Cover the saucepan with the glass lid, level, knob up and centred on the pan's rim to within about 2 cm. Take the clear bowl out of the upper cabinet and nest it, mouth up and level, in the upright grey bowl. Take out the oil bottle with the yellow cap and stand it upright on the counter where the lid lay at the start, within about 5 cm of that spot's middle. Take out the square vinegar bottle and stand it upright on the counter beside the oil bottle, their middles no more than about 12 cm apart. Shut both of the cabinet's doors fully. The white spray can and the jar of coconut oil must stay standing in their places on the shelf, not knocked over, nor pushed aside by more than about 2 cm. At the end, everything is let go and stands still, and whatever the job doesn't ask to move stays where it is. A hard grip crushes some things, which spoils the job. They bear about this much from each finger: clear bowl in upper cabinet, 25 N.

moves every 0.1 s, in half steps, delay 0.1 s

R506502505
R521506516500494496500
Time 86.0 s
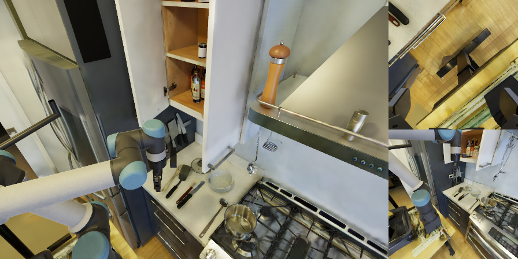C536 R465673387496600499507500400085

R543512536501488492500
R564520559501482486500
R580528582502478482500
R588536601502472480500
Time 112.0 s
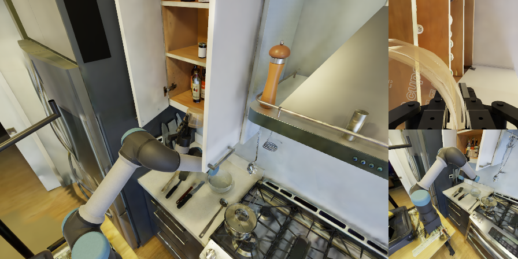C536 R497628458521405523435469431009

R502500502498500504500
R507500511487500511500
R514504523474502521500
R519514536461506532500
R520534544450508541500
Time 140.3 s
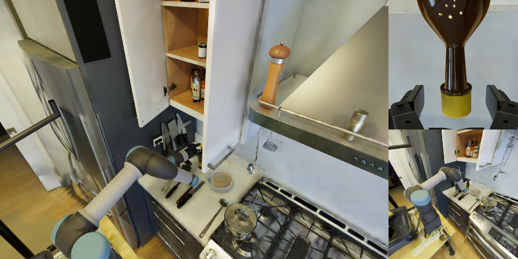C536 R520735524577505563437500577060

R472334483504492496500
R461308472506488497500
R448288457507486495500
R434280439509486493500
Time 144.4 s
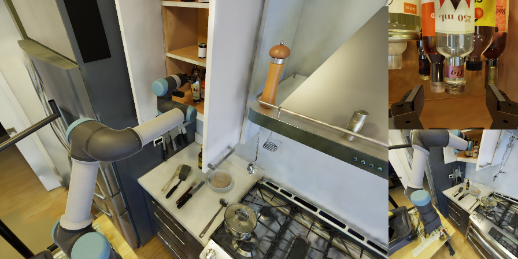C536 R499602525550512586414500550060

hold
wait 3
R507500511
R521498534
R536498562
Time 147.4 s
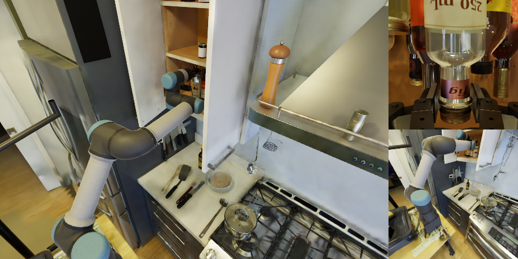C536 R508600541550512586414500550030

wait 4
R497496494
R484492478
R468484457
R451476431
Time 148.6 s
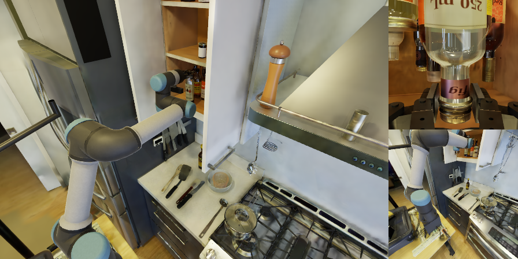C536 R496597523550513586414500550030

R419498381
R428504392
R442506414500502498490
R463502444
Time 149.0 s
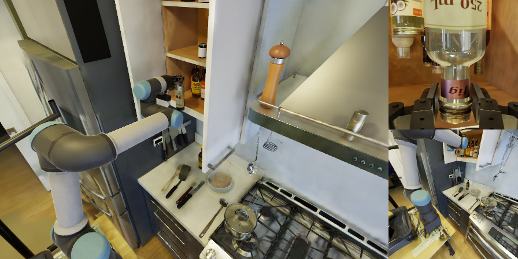C536 R483598504551513585414499551030

R480498474
R493496489
R496494496
R499494494
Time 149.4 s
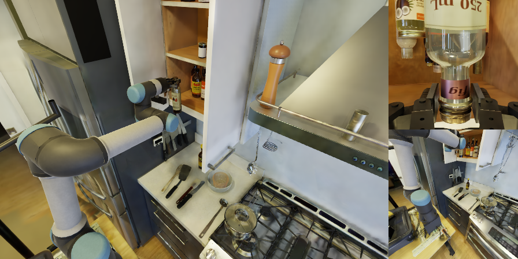C536 R479598499551513585414500552030

R498494496
R498496496
R498496496
R498498498
R500498498
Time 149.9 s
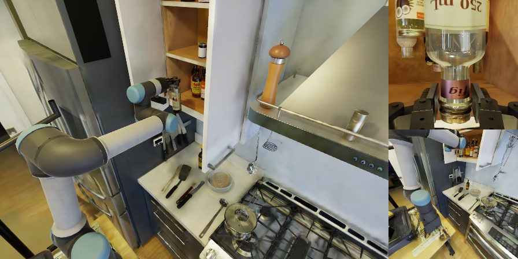C536 R479598499551512585414500552030

hold
hold
R503518506
R510562521
R518628538
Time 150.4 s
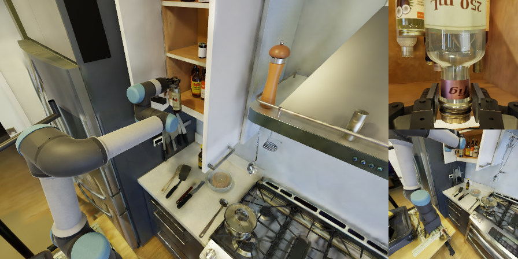C536 R479599499551512585414500552030

R519690548500502500490
R514732544
R503748532498504502490
R493744513
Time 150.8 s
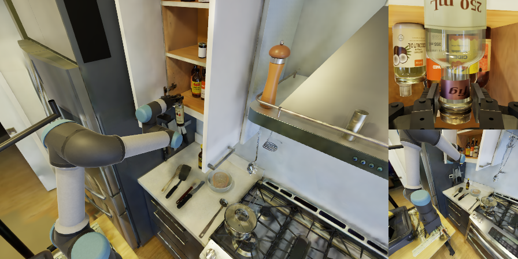C536 R482632506552511584415500553030

R482718498498504502490
R481674488
R483614488
R492556495
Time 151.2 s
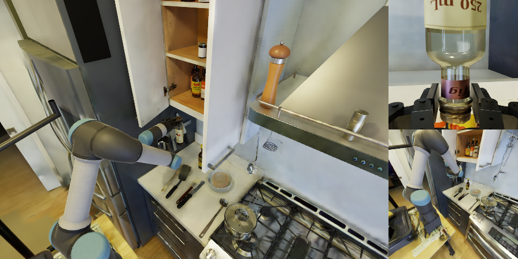C536 R480667506554512583416500554030

R496520500
R500508502
R498508502
R498508502
R500508502
R500506502
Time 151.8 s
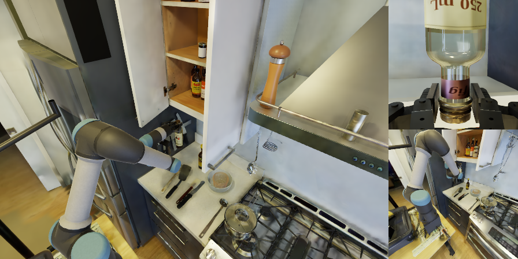C536 R479672505554512583416500554030

hold
hold
hold
R505506509
R521526530
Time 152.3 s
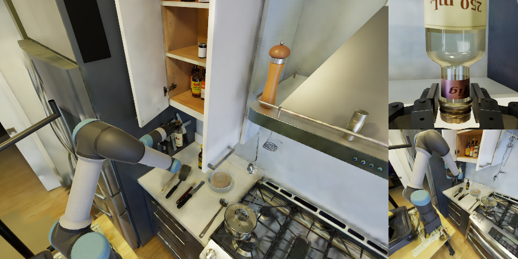C536 R479672506554513583416500554030

R540556560500502500490
R560588586
R570618599
R574642604500502500490
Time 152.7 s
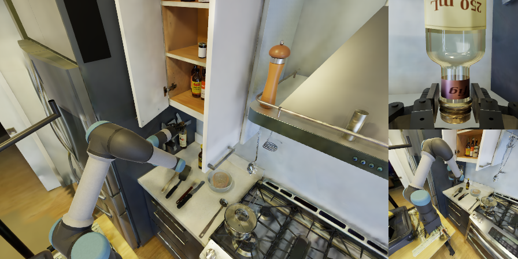C536 R488686519555513583417500555030

R571662597500504500490
R566668585
R554666568
R543650551502502500490
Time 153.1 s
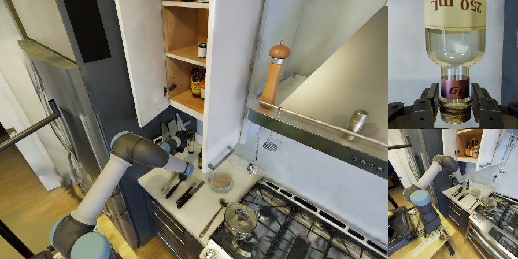C536 R499713534556513582417500556030

R531620533
R520576518
R510532505
R504506500
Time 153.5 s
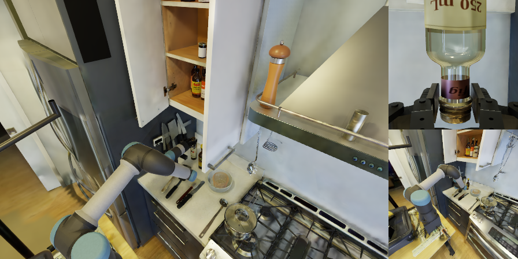C536 R503733540556513582418499557030

R504498498
R504498498
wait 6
R500514500
R500544500
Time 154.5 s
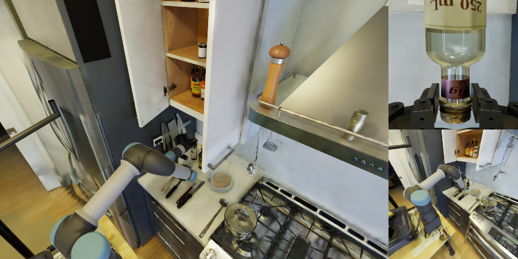C536 R504733540557512581418499557030

R500556500
R500538500
R500512500
hold
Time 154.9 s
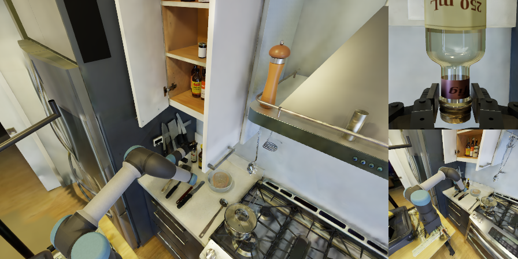C536 R504740540557512581418499557030

hold
hold
R500500500500500500530
R500500500500502500530
R500500500500502500530
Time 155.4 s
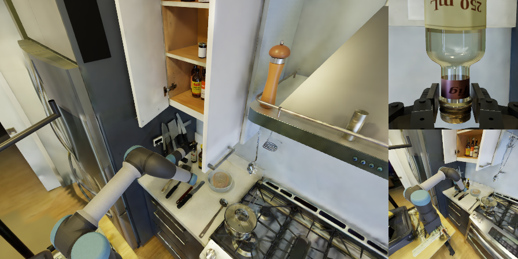C536 R504740540557512581418499557035

R498500500500500500521
R496502500498498500509
hold
hold
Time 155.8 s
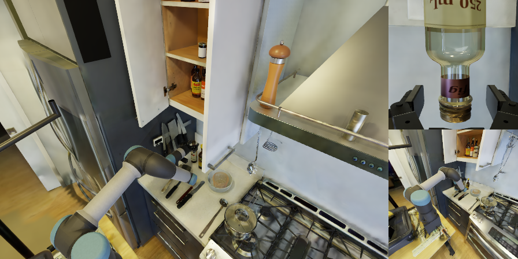C536 R504741540557513581418500557060

hold
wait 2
R497494494500500498500
R488482475497496490500
R475464449494492479500
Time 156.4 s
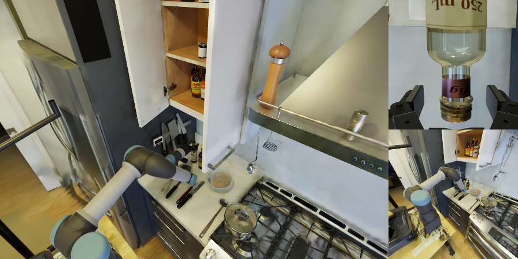C536 R503740539557512581418501557060

R463446424491488471500
R453436407491486467500
R446432396491486465500
R444432398493486465500
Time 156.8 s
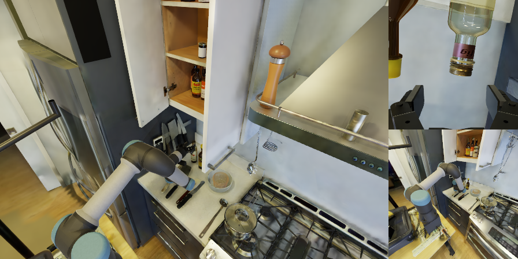C536 R496732525552507585416518550060

R450442415493490471500
R466460442496494481500
R484480474499498492500
R499492494
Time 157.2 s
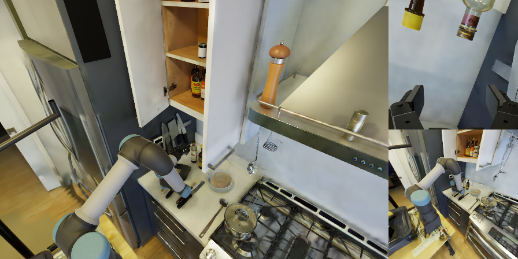C536 R488723511548502588417533544060

hold
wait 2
R513496493498500498500
R540484478497500494500
R581468454493502487500
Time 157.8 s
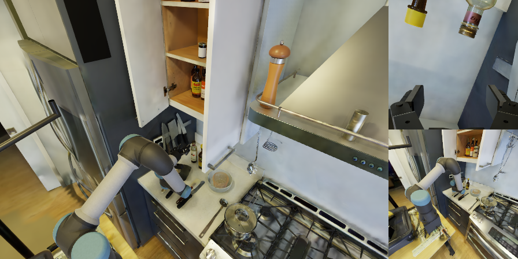C536 R489722510548502588417535544060

R620450424490504481500
R649436392486506475500
R667424362483506470500
R673416332481508466500
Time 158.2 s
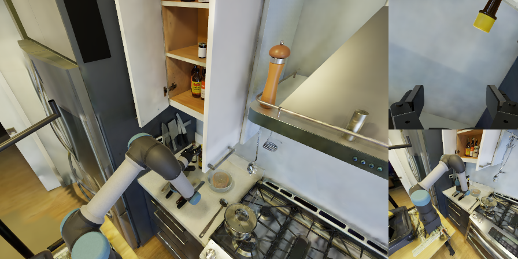C536 R511713495550502587424548543060

R670410304479508464500
R655408278478508462500
R632408262474508459500
R605412253474508459500
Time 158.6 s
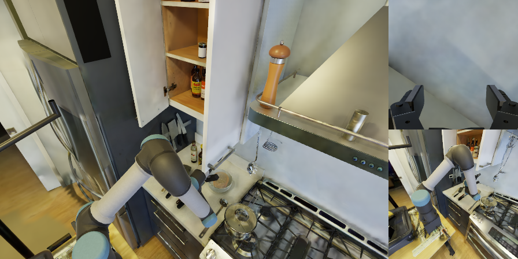C536 R541696459555501584439569539060

R577418256474508461500
R548424266476508463500
R524432283475508465500
R503440307477508470500
